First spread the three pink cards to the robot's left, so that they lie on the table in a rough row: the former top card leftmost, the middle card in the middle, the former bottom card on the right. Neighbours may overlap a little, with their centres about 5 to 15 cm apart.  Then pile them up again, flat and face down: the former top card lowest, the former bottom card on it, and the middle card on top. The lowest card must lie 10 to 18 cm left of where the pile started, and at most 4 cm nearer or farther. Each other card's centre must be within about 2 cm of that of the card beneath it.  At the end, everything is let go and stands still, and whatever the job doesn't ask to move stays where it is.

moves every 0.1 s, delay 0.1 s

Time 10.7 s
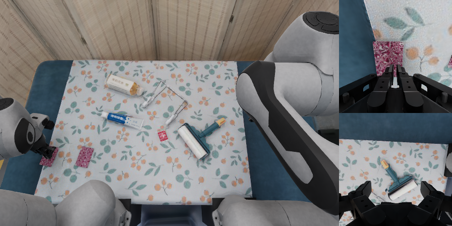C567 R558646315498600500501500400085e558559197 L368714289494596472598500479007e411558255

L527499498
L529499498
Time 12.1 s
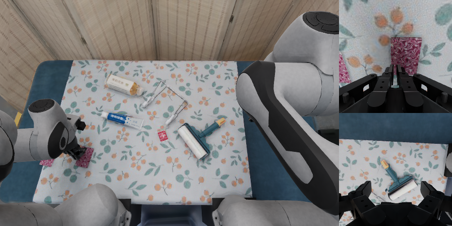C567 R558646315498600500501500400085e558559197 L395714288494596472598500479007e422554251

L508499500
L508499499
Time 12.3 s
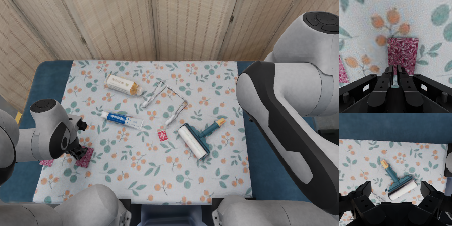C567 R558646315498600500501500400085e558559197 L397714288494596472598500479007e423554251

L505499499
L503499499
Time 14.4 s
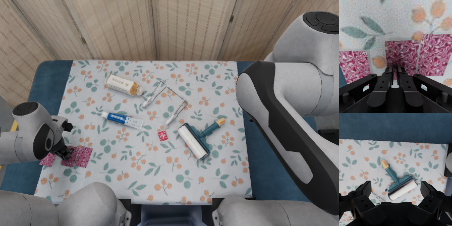C567 R558646315498600500501500400085e558559197 L380718289494596473598501479007e413558257

L492502499
L497499498
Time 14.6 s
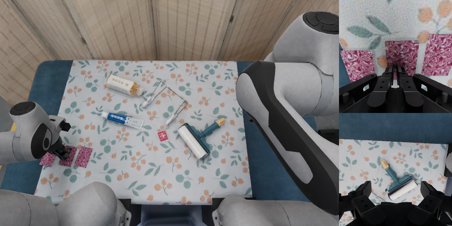C567 R558646315498600500501500400085e558559197 L377718289494596473598501479007e412558257

L499497498
L500490499
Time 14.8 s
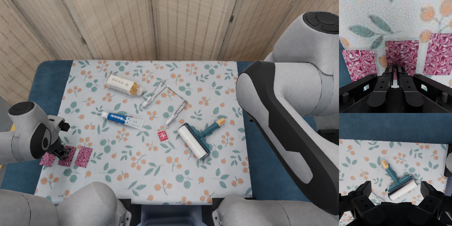C567 R558646315498600500501500400085e558559197 L377718289494596473598500479007e412558257

L500484499
L500488499
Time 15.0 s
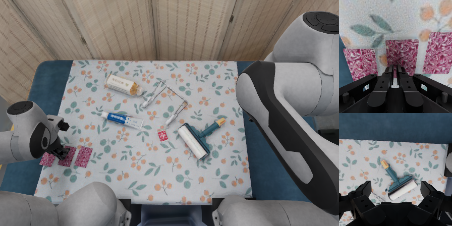C567 R558646315498600500501500400085e558559197 L377715289494596473598501479007e414557255

L501496498
L501503499
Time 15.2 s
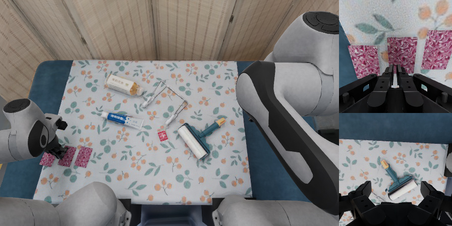C567 R558646315498600500501500400085e558559197 L377713289494596473598500479007e415556253

hold
hold
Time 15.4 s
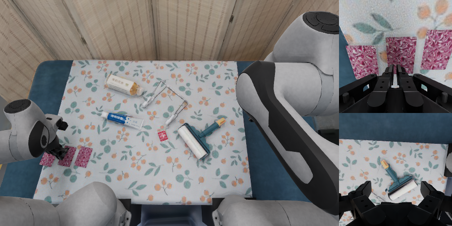C567 R558646315498600500501500400085e558559197 L377714289494596473598500478007e415556253

hold
hold
L509501499500500500540
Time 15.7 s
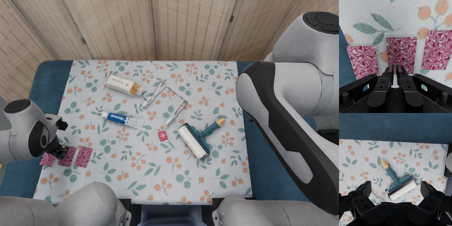C567 R558646315498600500501500400085e558559197 L377714289494596473598500479007e415556254

L517503499500500500540
L528504500500500500540
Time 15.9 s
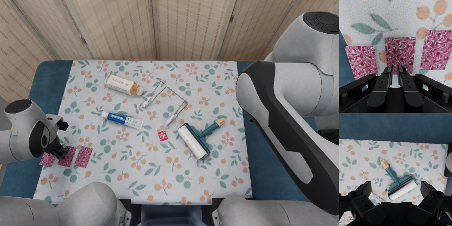C567 R558646315498600500501500400085e558559197 L379714289494596473598500479015e415556254

L529503500500500500540
L526502500500500500534
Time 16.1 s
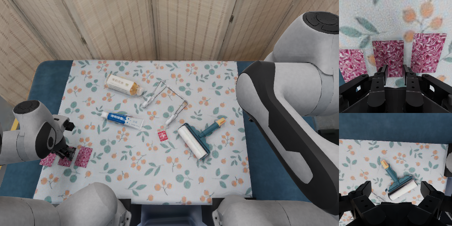C567 R558646315498600500501500400085e558559197 L386716289494596473598500478036e417556254

L514501500500500500526
L511500500500500501517
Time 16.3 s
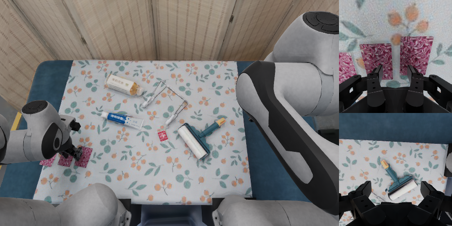C567 R558646315498600500501500400085e558559197 L390716288494596473598500478053e418556254

L511501500500500501509
L515501499
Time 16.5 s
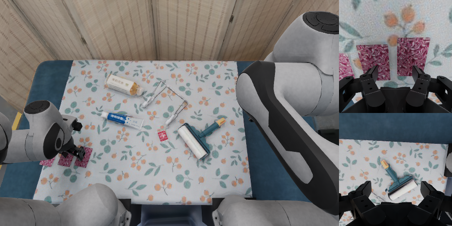C567 R558646315498600500501500400085e558559197 L392716288494596472598500478062e418556255

L512501499
L507500499
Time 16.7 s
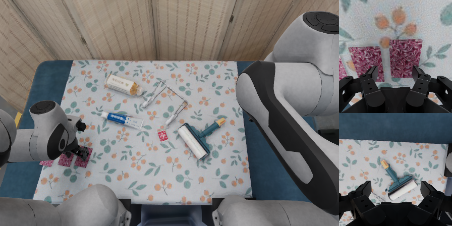C567 R558646315498600500501500400085e558559197 L394717288494596472598500478062e419556255

L507500500
L508500500
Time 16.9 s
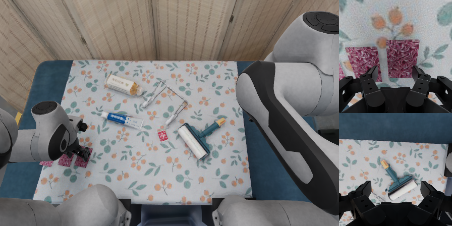C567 R558646315498600500501500400085e558559197 L396717288494596472598500478062e419556255

L509500500
L507500500
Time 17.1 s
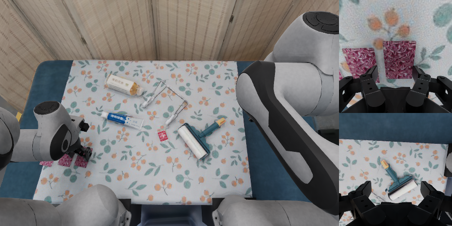C567 R558646315498600500501500400085e558559197 L397717288494596472598500478062e420556255

L504499500
hold
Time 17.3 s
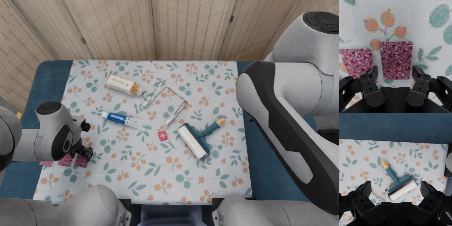C567 R558646315498600500501500400085e558559197 L398717288494596472598500478062e420556255

hold
hold
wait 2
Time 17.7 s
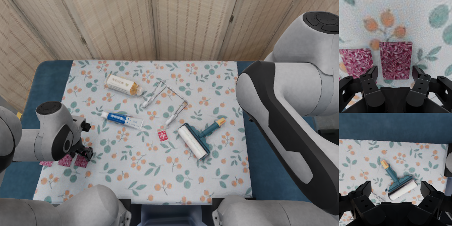C567 R558646315498600500501500400085e558559197 L398717288493596472598500478062e420556255

hold
hold
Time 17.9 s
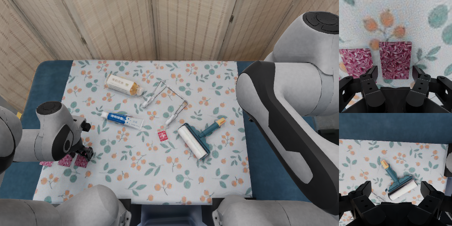C567 R558646315498600500501500400085e558559197 L398717288493596473598500478062e420556255

hold
L501503500
L502506500501499499500
L501507500
L500507500
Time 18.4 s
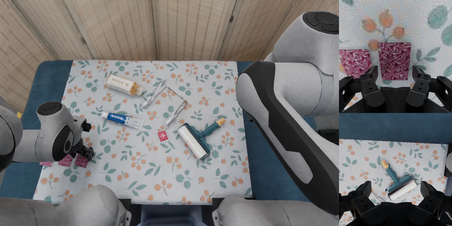C567 R558646315498600500501500400085e558559197 L399718288495596473598500479062e419556256

L499504500
L499503501
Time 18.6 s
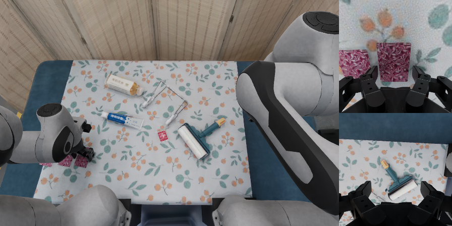C567 R558646315498600500501500400085e558559197 L399719288495596473598500479062e419556257

L499502501500500500485
L499501501500500500485
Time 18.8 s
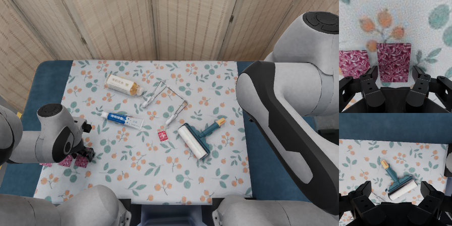C567 R558646315498600500501500400085e558559197 L399719288495596473598500479060e419557257

L499500501500500500488
L500500501500500500495
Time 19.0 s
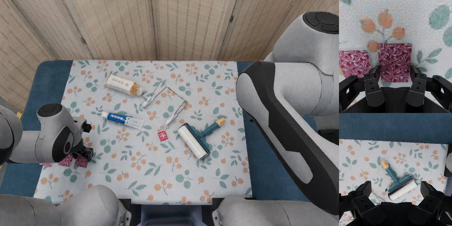C567 R558646315498600500501500400085e558559197 L399719288494596473598500479052e419557257

L500496501500500500490
L500492500500500500490
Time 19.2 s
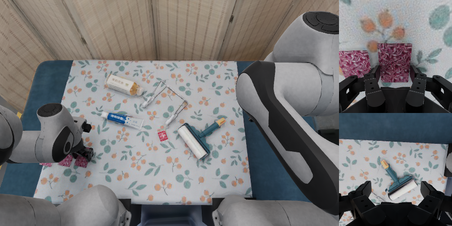C567 R558646315498600500501500400085e558559197 L399719288494596473598500479052e419556257

L500483500500501500490
L500477499
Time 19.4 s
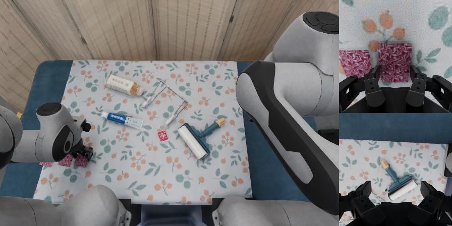C567 R558646315498600500501500400085e558559197 L399716288494596473598500479052e421555253

L501484499
L501495499
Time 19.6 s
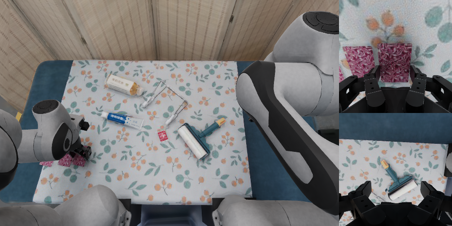C567 R558646315498600500501500400085e558559197 L398713288494596474598500478052e424554250

L502503499
hold
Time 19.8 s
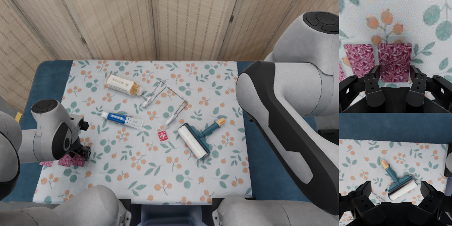C567 R558646315498600500501500400085e558559197 L399713288495596473598500478052e425553249

hold
hold
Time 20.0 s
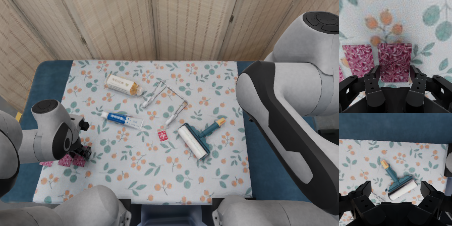C567 R558646315498600500501500400085e558559197 L399712288494596474598500478052e425554249

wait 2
L490500500
L481501500
L468502500
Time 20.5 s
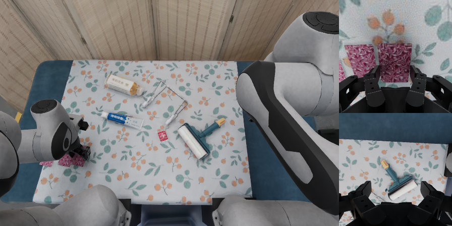C567 R558646315498600500501500400085e558559197 L395712288494596474598500478052e423554249

L465504500
L470503501
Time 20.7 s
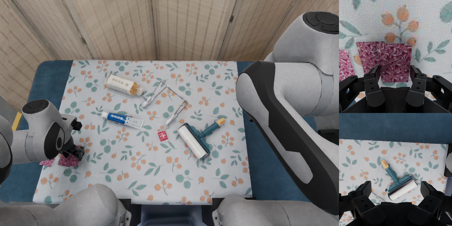C567 R558646315498600500501500400085e558559197 L388713288494596473598500479052e420554250

L471503501
L469502501
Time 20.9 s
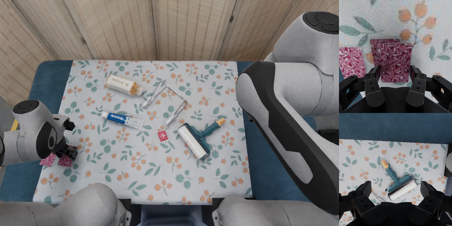C567 R558646315498600500501500400085e558559197 L383713288494596474598500478052e418555252

L469503500
L471503500
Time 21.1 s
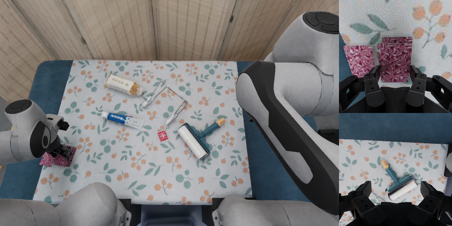C567 R558646315498600500501500400085e558559197 L377713288494596474598500479052e416556253

L476503501
L477502501
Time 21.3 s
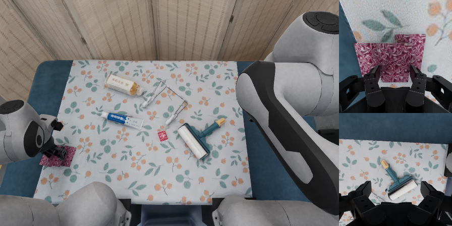C567 R558646315498600500501500400085e558559197 L370713289494596474598500478052e413557254

L480502500
L491502500
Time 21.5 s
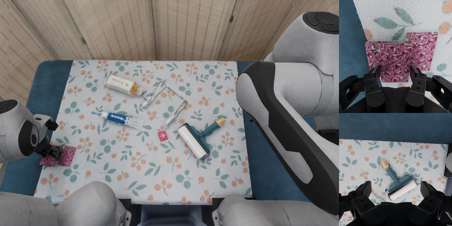C567 R558646315498600500501500400085e558559197 L367714289494596474598500478052e411558255

L493504500
L493505500
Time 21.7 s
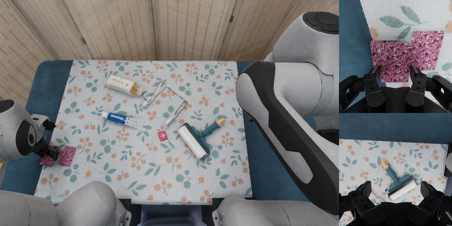C567 R558646315498600500501500400085e558559197 L365714289494596473598500478052e410558256

L490506501
L491506501
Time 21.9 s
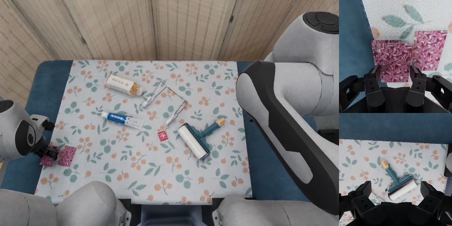C567 R558646315498600500501500400085e558559197 L364715289494596473598500478052e409559256

L495504500
L496505500
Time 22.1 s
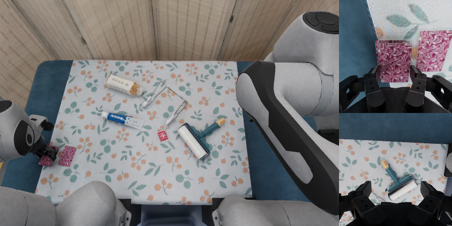C567 R558646315498600500501500400085e558559197 L362716289494596473598500478052e408560257

L497507500
L497509501
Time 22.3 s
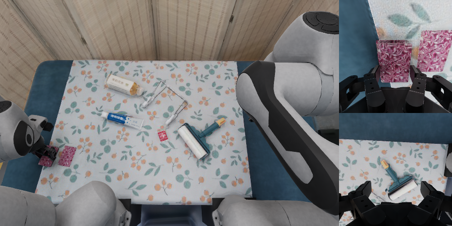C567 R558646315498600500501500400085e558559197 L361717289494596473598500478052e407560258

L498506501
L498502501
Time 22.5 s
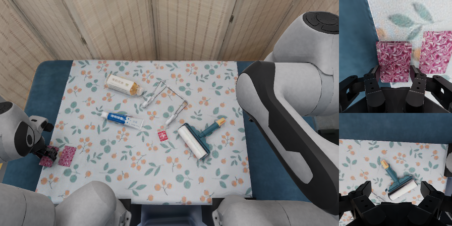C567 R558646315498600500501500400085e558559197 L361718289495596473598500478052e406561259

hold
hold
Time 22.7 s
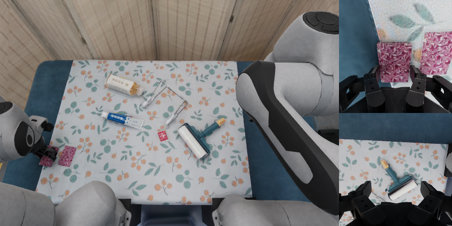C567 R558646315498600500501500400085e558559197 L361718289494596473598500478052e406561259

hold
L500500499500499500514
L500501499500499500510
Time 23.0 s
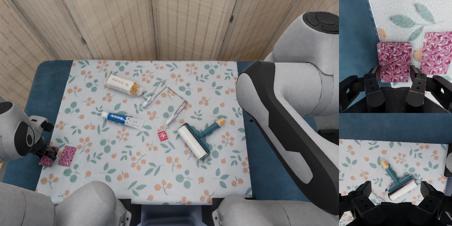C567 R558646315498600500501500400085e558559197 L361718289494596473598500479052e406561259

L500500500500500500509
hold
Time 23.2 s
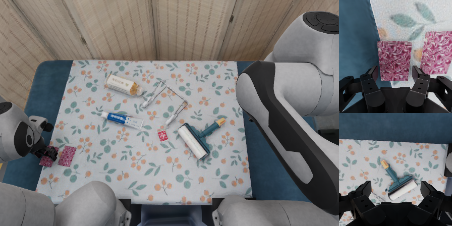C567 R558646315498600500501500400085e558559197 L361718289494596473598500479061e406561259

L500496500
L500491500
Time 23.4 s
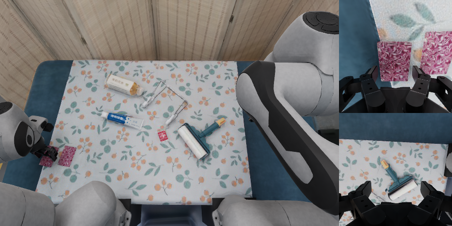C567 R558646315498600500501500400085e558559197 L361718289494596473598500479062e406561259

L508492500
L517497500
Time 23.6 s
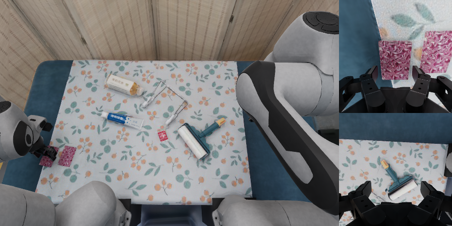C567 R558646315498600500501500400085e558559197 L361716289494596474598500478062e408560258

L527503500
L527503501500499500500
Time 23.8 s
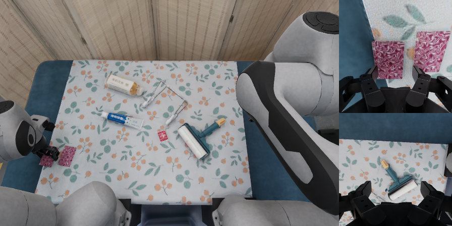C567 R558646315498600500501500400085e558559197 L367717289495596473598499479062e409559257

L523500500
L512499500
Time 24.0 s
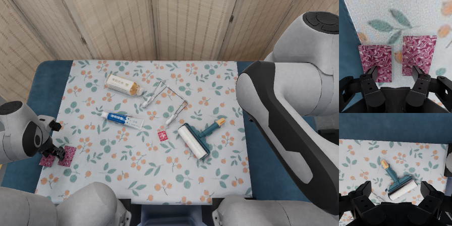C567 R558646315498600500501500400085e558559197 L372717289495596473598499479062e411559257

L509500500
L510500500
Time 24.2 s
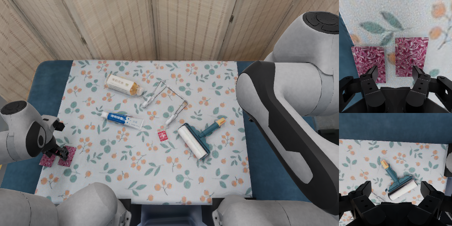C567 R558646315498600499501500400085e558559197 L373717289495596473598500479062e412558257

L513500501500499501500
L511499501
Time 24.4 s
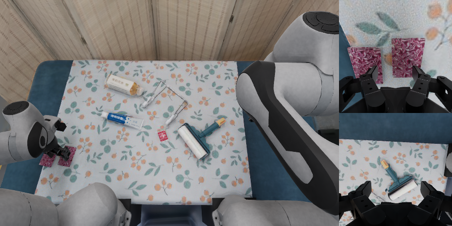C567 R558646315498600499501500400085e558559197 L376717289495596473598500480062e412558257

L507500500
L507500499
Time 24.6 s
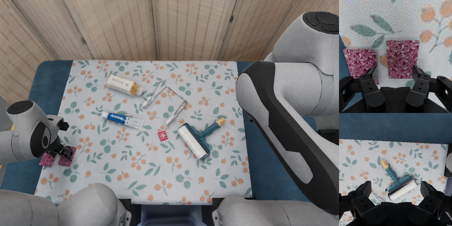C567 R558646315498600499501500400085e558559197 L378717289494596473598500480062e413558257

L508500500
L508500501
